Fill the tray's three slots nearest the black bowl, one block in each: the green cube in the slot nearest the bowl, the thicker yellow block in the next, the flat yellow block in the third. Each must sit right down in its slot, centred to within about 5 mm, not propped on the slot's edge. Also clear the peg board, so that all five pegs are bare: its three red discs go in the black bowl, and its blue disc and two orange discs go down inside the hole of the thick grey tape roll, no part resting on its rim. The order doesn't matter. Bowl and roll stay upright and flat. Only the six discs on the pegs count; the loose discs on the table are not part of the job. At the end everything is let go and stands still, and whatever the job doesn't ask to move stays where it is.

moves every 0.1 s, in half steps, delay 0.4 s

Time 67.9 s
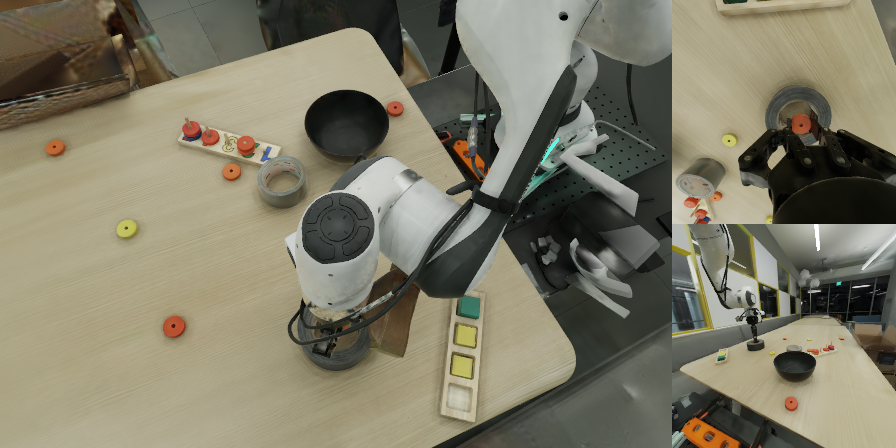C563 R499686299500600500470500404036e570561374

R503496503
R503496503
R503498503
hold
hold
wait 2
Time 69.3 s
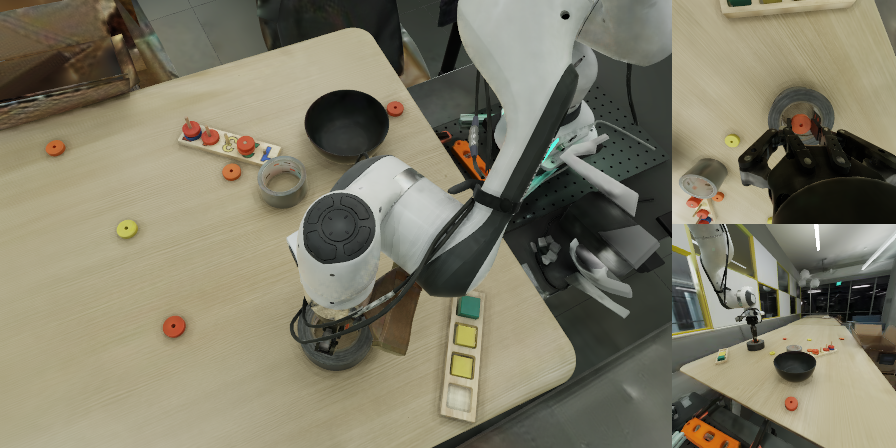C563 R500687300501600501471502404036e570561374

R491524489497500503507
R491516489497500503507
R492514491
R492514491
R492512491
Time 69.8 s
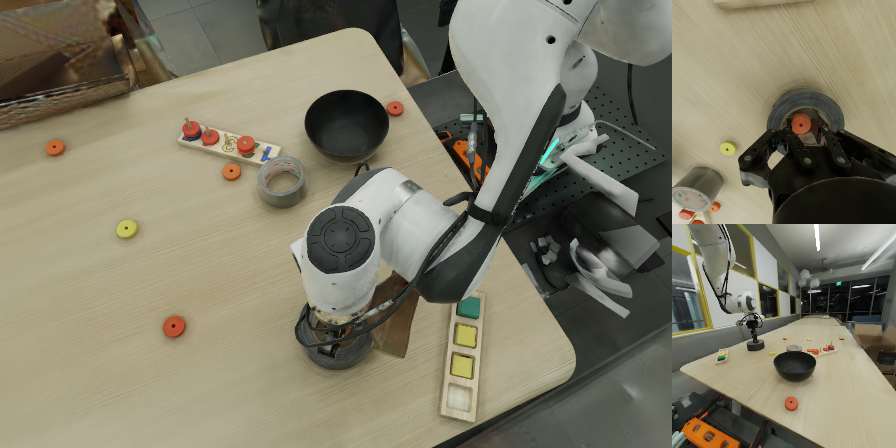C563 R501693300501600502471502404039e569563372

R493510492
R495506494
R495500494
R496498495
R496480495
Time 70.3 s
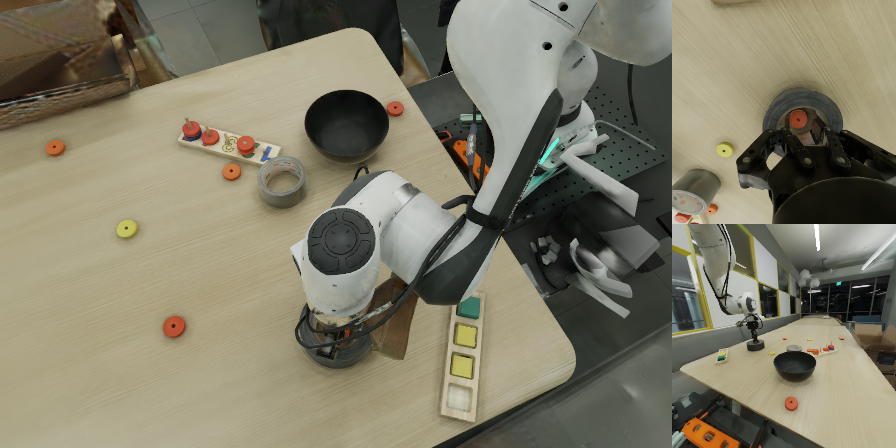C563 R500695300500600501471501404043e568563372

R496466495
R496440495
R500418500
R496410520500500497516
R490410540500500497516
R482428568502500496513
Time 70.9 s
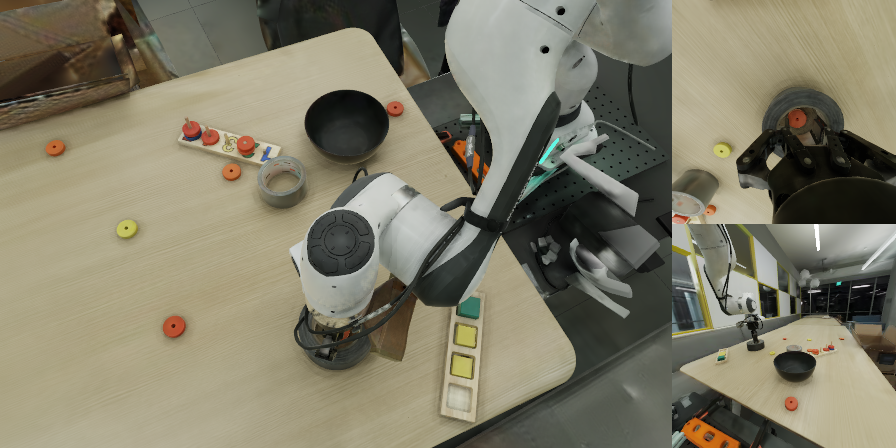C563 R499695299500600500471500404043e568564372

R478448588
R477468602503498495500
R480478608503498495500
R484484607502498493500
R487486604500498494500
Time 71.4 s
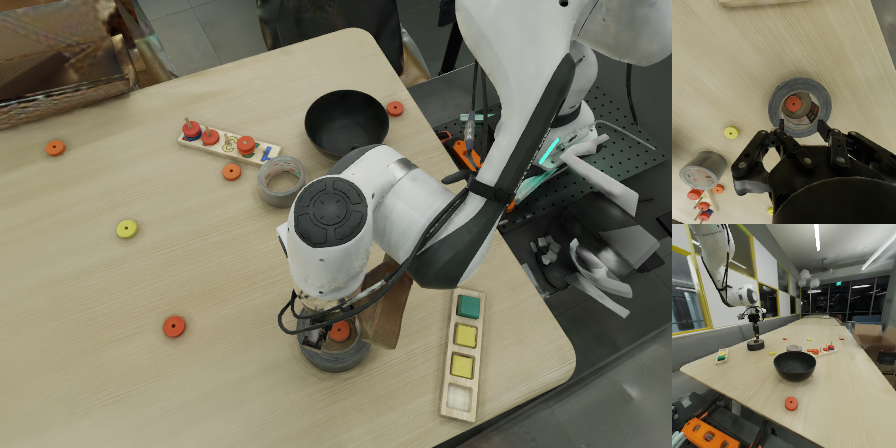C563 R494682301498600499470498405059e571560376

R488486603500498494500
R487486601498498494500
R486488600498498494500
R486488597496498495500
R485490593496498495500
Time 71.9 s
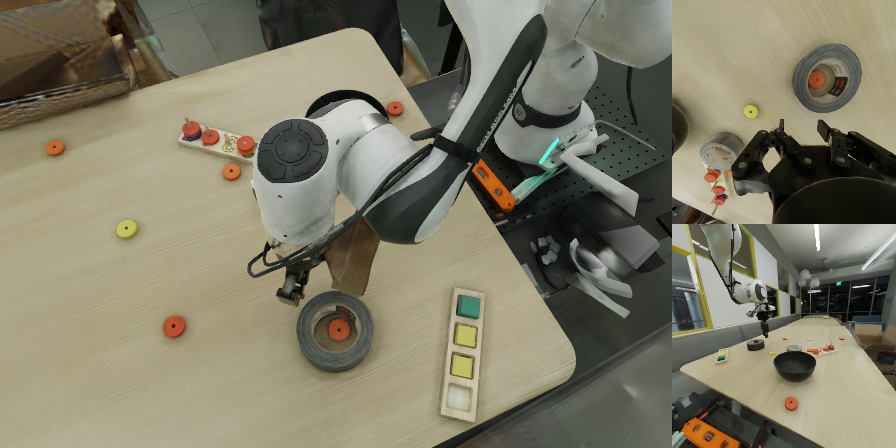C563 R486680318498600501469500405059e570557382

R485490590496498495500
R484492588496498495500
R482492589495498497500
R482492589495500497500
R481492588495500497500
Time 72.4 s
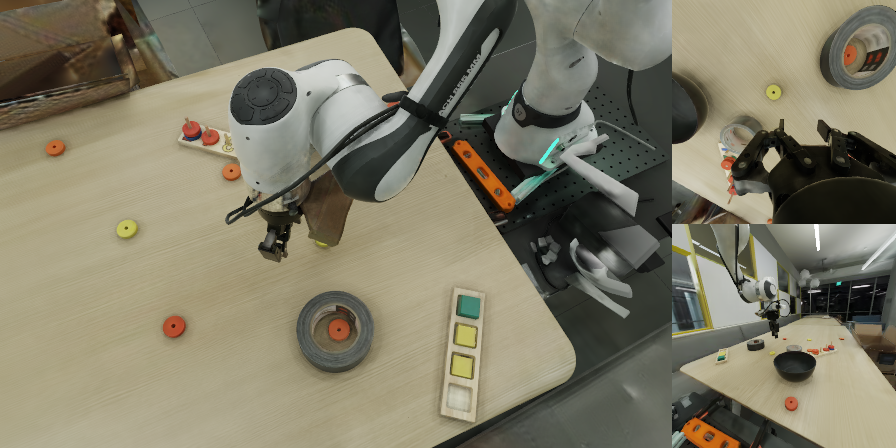C563 R478679336499600502470502405059e570555388

R482492587495500497500
R481492585495498497500
R480492584495498497500
R479492582495498497500
R476494582495498497500
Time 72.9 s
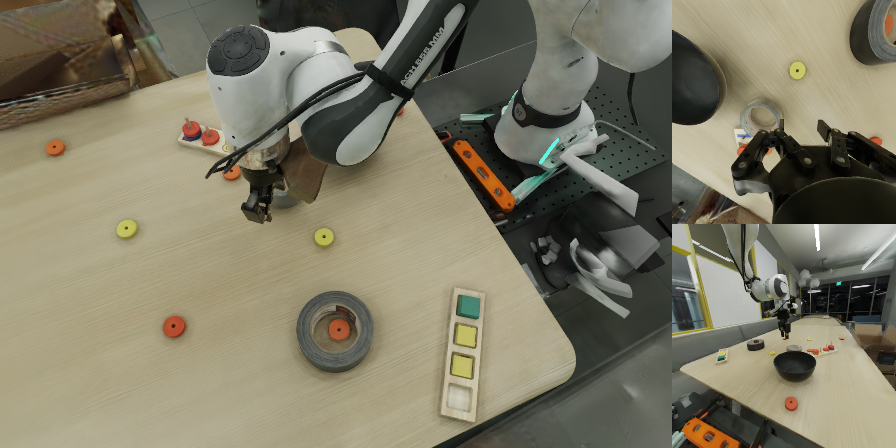C563 R471679353499600503469502405059e568555391

R472494580493498498500
R469498580493500498500
R465500578495500497500
R462508578
R461514577
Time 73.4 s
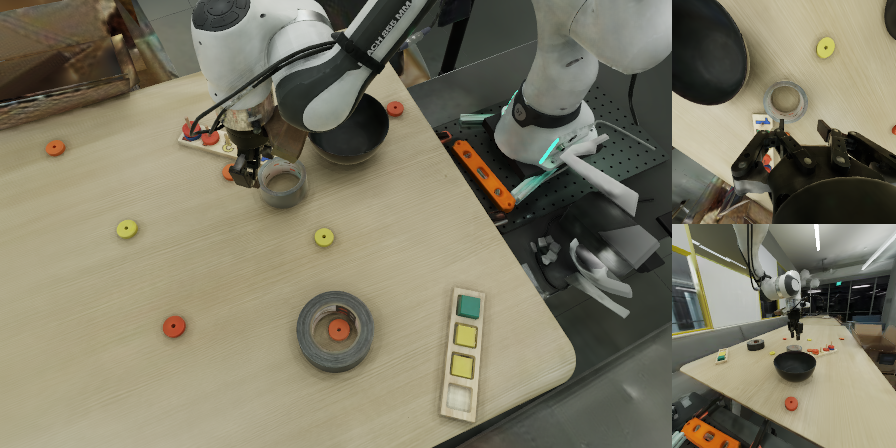C563 R464679369499600503469502405059e566555395

R461524574495498497500
R462530570495498497500
R471526549
R478536530
R485540513
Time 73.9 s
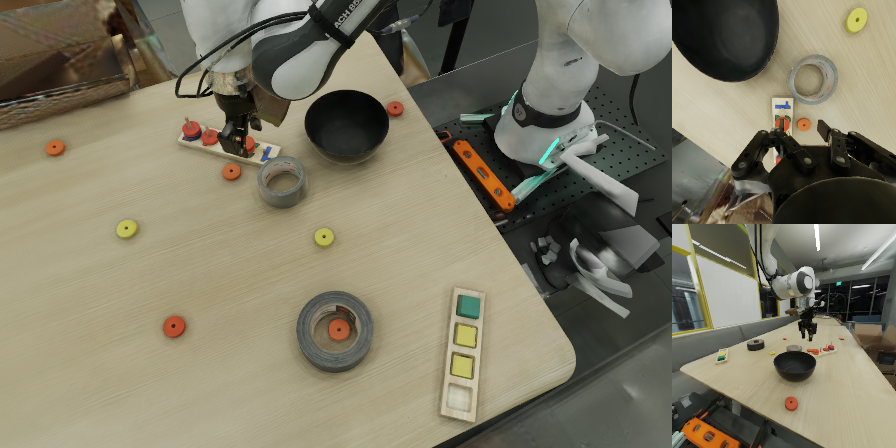C563 R458679385499600502469502405059e563556398

R488542505
R490540504
R491534502
R494528500
R496524498
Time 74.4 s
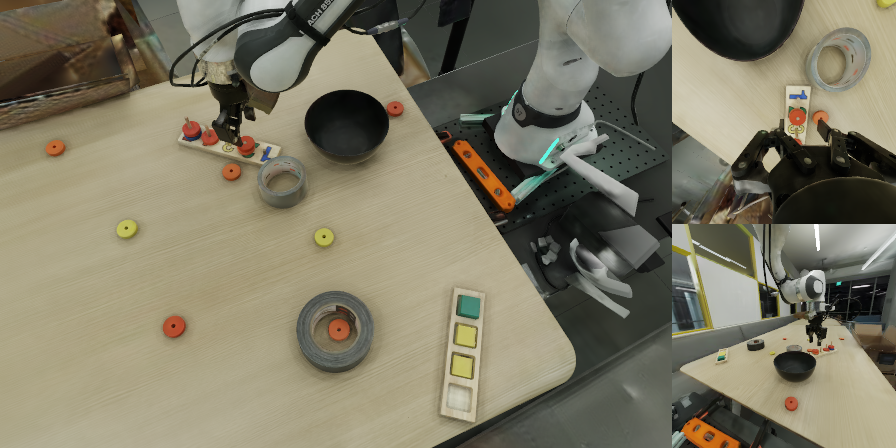C563 R454684394499600502469502405059e558559399

R496522495
R496520495
R498520494
R498514494
R498510494
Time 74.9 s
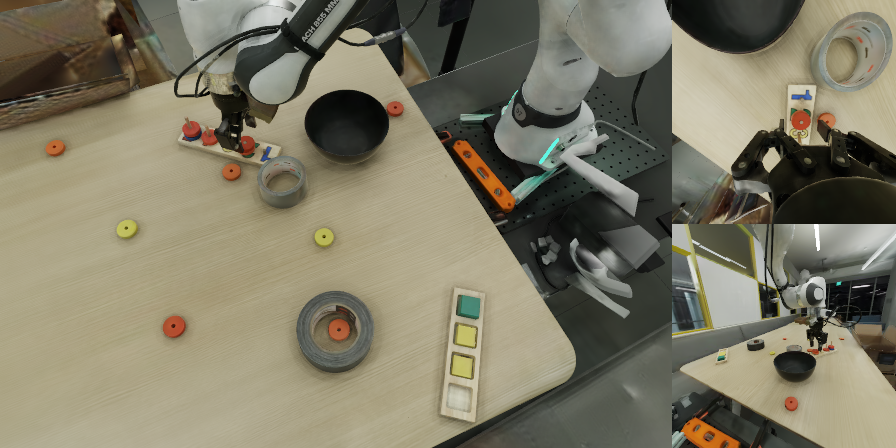C563 R453691395500600502469502405059e554562398

R498504494
R498502494494500500500
R499500496494500500500
R499500496493500498500
hold
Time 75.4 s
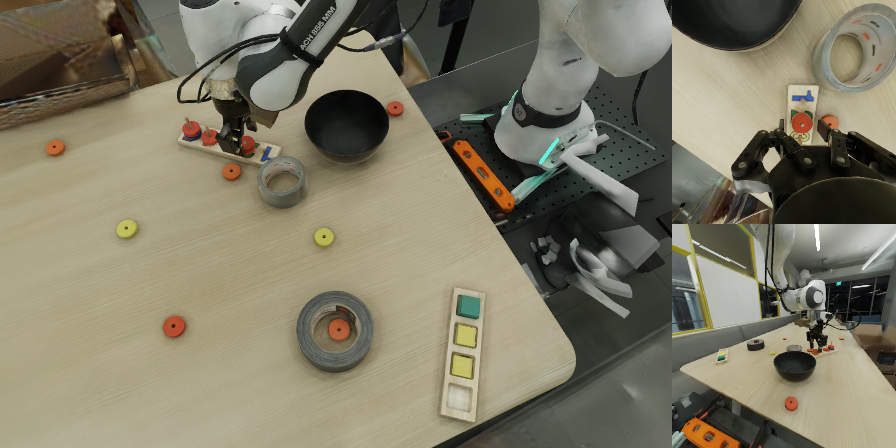C563 R453694395500600502469502405059e553563398

hold
hold
hold
R503502497
R503500497
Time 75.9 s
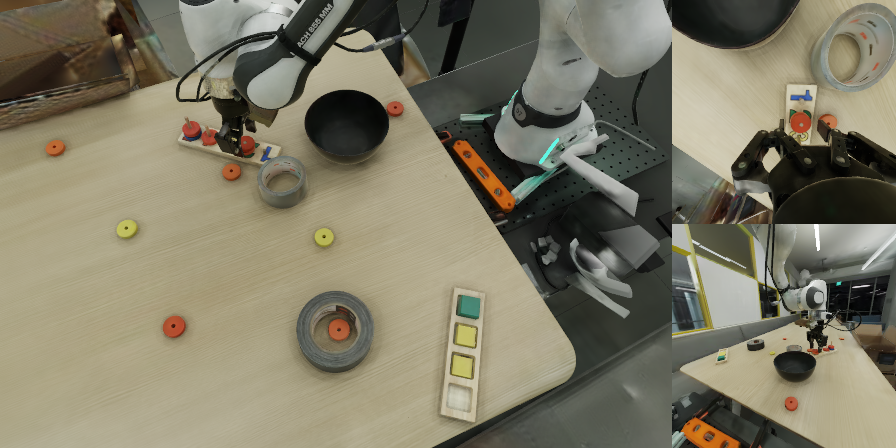C563 R452694395499600500469500405059e553563398

hold
hold
hold
hold
hold
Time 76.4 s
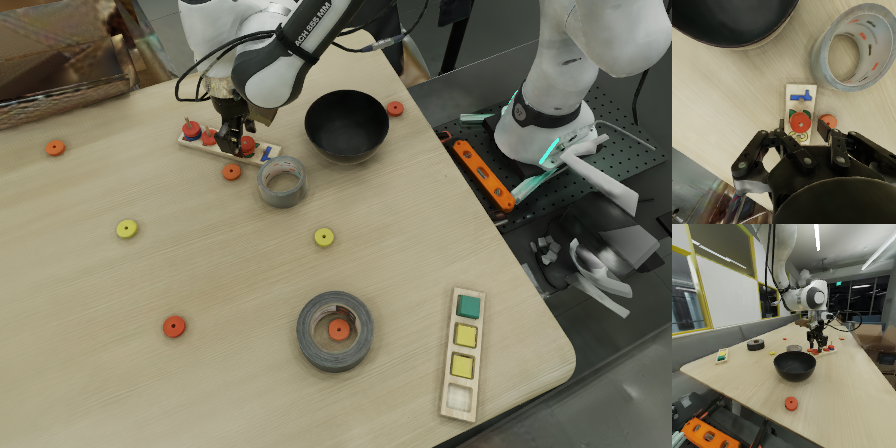C563 R452694395500600499469499405059e553564399

R501500502501500502460
R501500502501500502460
R501500502501500502460
R501500502501500502460
R501500502501500502464
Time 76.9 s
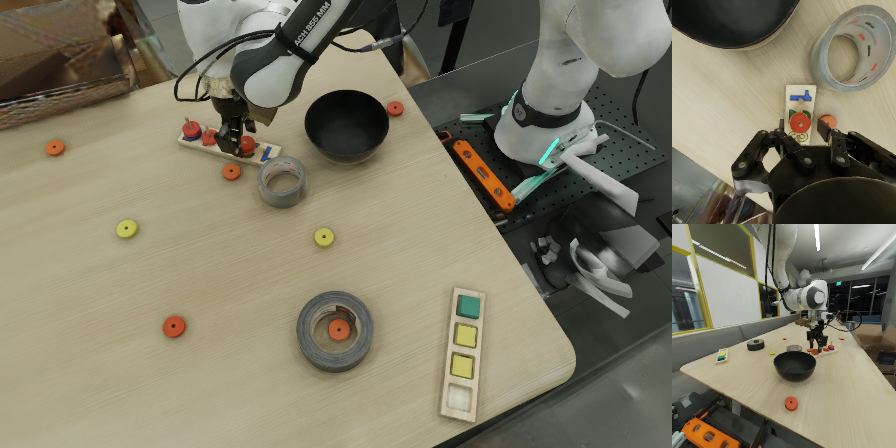C563 R452694395500600499469499405057e552564399

R501500502501500502465
R501500502501500502465
hold
hold
hold
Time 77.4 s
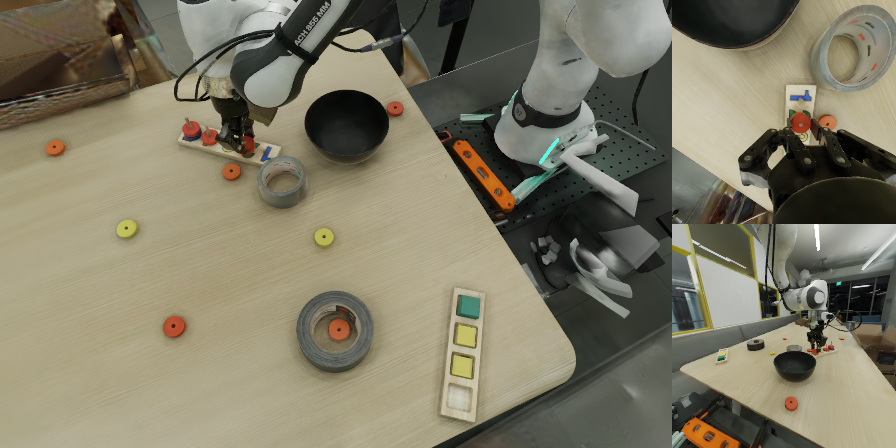C563 R452694395500600499469499405036e553564399

hold
R505492503
R511482506
R511466506
R511450504
R520428504
R531412505
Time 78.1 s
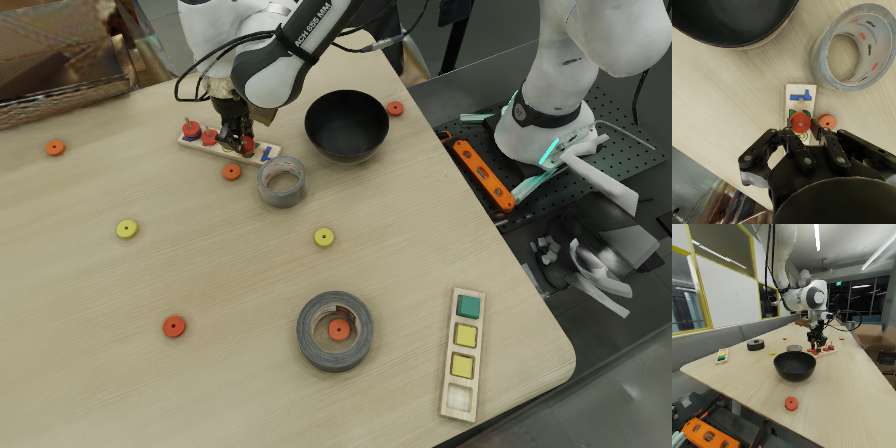C563 R452694395500600500469500405036e553563398

R555412505
R576418508
R596436510
R607450510
R614464512
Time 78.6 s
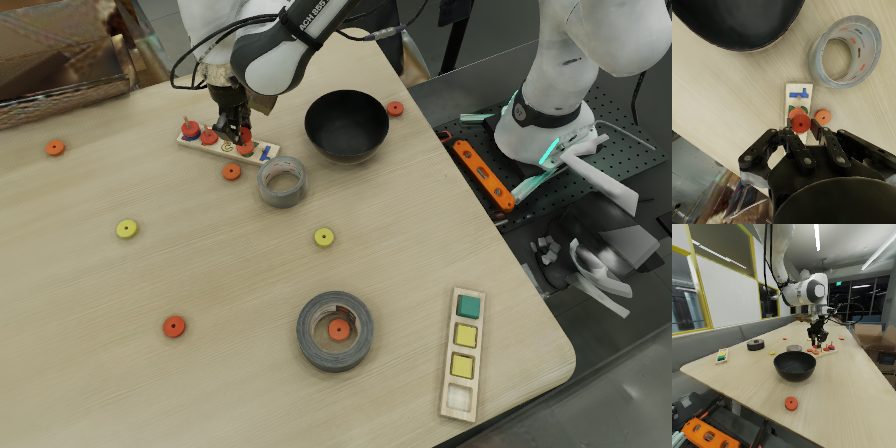C563 R452687395498600500470499405036e556561399

R614472512
R614478512
R610482511
R607488510
R605492512
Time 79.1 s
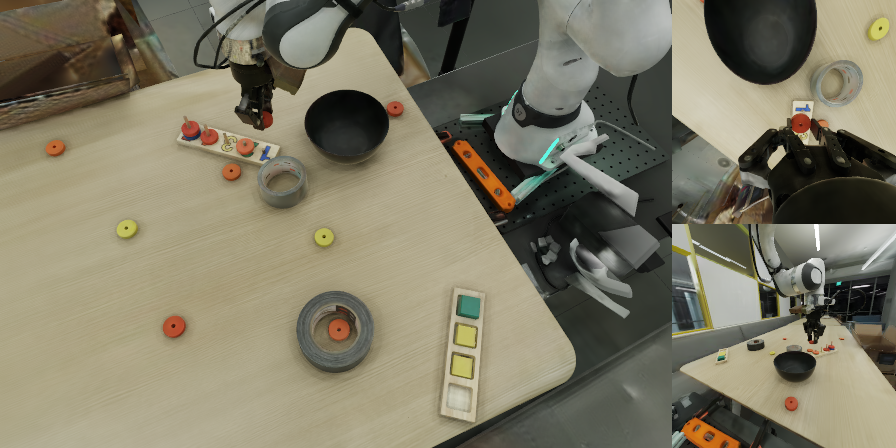C563 R466677397499600500470500405036e570552404

R603500512
R600506511
R594518511
R589528511
R573544511
